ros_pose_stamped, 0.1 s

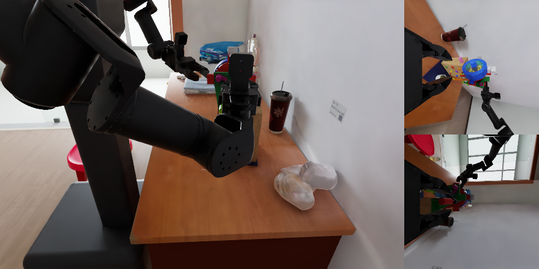R 437 -129 325, 17 99 0, 99 -17 1, 46. L 346 204 249, 59 -78 -21, -80 -61 0, 48. Camera 307 -780 552, 3 86 -51, 100 -4 -1
right_pose: {position: {x: 0.4368, y: -0.1286, z: 0.3245}, orientation: {x: -0.538, y: -0.461, z: -0.542, w: 0.452}}
right_gripper: {position: 0.0456}
left_pose: {position: {x: 0.3457, y: 0.2044, z: 0.2493}, orientation: {x: 0.696, y: -0.346, z: 0.564, w: 0.279}}
left_gripper: {position: 0.0485}

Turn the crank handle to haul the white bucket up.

right_pose: {position: {x: 0.4373, y: -0.1223, z: 0.3225}, orientation: {x: -0.540, y: -0.461, z: -0.540, w: 0.451}}
right_gripper: {position: 0.0447}
left_pose: {position: {x: 0.3457, y: 0.2043, z: 0.2493}, orientation: {x: 0.696, y: -0.346, z: 0.565, w: 0.278}}
left_gripper: {position: 0.0495}
